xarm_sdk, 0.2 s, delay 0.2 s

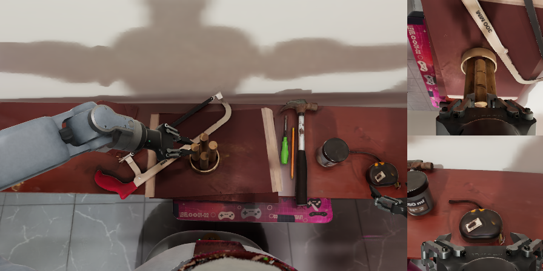R 303 -500 38, 70 8 -71, 11 -99 -1, 103. L 362 58 126, 7 -71 -70, 99 12 -1, 22. Camera 109 20 993, 32 1 -95, 4 -100 0
right.set_servo_cartesian([302.9, -499.7, 37.7, -179.3, -44.7, 5.7])
right.set_gripper_position(847)
left.set_servo_cartesian([362.0, 58.1, 126.4, -179.0, 45.2, 97.5])
left.set_gripper_position(182)

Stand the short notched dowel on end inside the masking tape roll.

right.set_servo_cartesian([312.6, -501.9, 31.9, -179.9, -45.0, 7.8])
right.set_gripper_position(848)
left.set_servo_cartesian([361.7, 57.1, 118.2, -179.0, 45.1, 97.5])
left.set_gripper_position(0)
